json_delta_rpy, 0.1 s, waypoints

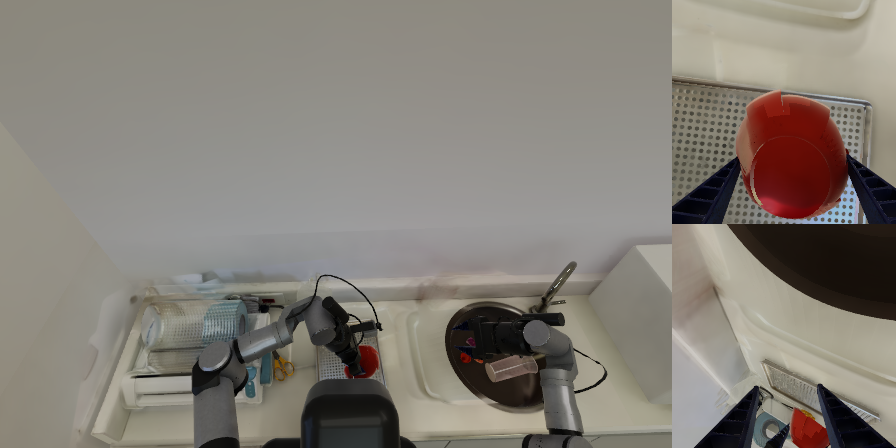R 422 -380 119, 42 53 -74, -86 -3 -51, 51. L 373 -69 103, -1 -47 -88, -98 -19 11, 89. Camera -86 -21 1191, 69 1 -72, -2 -100 -3

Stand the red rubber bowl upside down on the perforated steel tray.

{"right": {"position": {"x": 0.1, "y": -6.0, "z": -3.5}, "rotation": {"roll": -2.0, "pitch": 0.0, "yaw": -0.4}, "grip": 0.54}, "left": {"position": {"x": -7.6, "y": 5.1, "z": -6.6}, "rotation": {"roll": 2.4, "pitch": -1.0, "yaw": -2.0}, "grip": 0.80}}
